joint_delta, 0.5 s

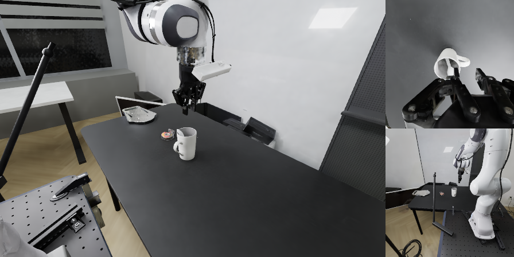R joints 12 11 1 -126 9 141 -87, 547 146 262, 4 10 -99, -100 -7 -4, 35. Camera 150 -319 518, 58 66 -48, 75 -66 0

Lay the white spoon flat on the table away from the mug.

R469756567778508397216499
